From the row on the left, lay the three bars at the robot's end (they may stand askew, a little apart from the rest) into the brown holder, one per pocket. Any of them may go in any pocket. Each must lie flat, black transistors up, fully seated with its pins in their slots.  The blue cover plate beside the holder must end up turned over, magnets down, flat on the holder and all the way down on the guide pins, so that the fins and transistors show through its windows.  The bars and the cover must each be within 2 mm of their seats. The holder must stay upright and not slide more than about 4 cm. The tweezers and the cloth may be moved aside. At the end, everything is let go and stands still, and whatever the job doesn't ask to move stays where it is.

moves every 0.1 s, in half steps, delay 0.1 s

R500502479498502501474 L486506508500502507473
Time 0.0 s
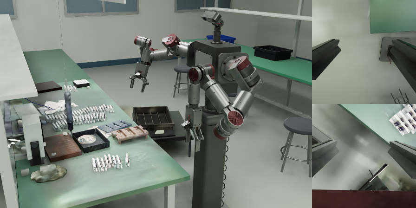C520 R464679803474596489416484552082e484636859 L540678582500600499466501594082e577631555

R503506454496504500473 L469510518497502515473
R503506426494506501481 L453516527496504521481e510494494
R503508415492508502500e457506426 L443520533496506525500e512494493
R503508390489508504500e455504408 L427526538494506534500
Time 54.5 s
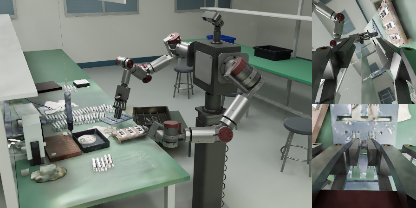C520 R437698730476594476420494560012e482650799 L484674653468513594456586473036e575658581

R570444452502430536490e517518502 L475512605
R578452447503422540490e519522505 L477512604
R577460450501428537490 L480508586
R569464455501434534490 L485506569
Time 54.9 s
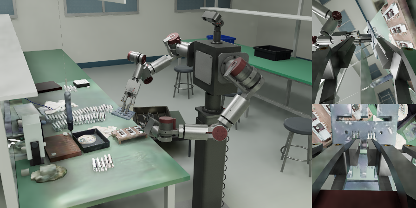C520 R451686720467587463406469511012e484652800 L480678673468513594456586474036e571660589

R550472466502452527490 L489504548
R537478476499464519490 L492502535e490494506
R521486485500478512490 L496500516e494492494
R508494493500492504490e512510493
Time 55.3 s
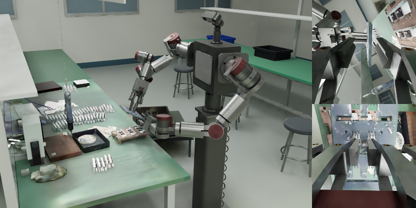C520 R462682714467582452414453479012e484653802 L478679682469513594456586474036e569660593

Re514510492
R503500498
hold
hold
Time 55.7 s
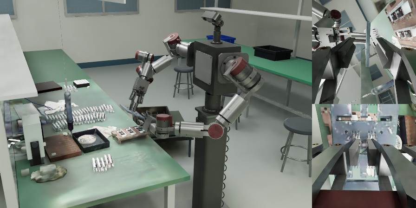C520 R462681713467581452415452477012e485653801 L478679682469513594456586474036e568660593

hold
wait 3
L497500506501500502487
L491500512501500502487
L481500523500500500492
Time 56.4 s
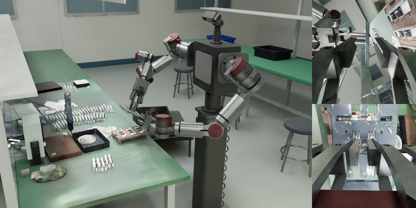C520 R462681713467581452415452477012e485653801 L477679683469513594456586474028e567660594

L476500530
L471498538
L470500540
L475498536
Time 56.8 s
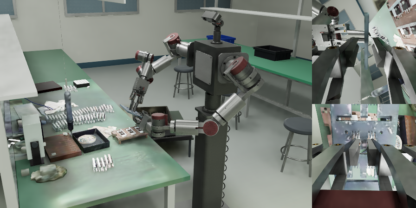C520 R462681713467581452415452477012e485653801 L472679689468513594456586474024e563658598

L479498528
L485498518
L493498511
L498498504502498499476e498496492
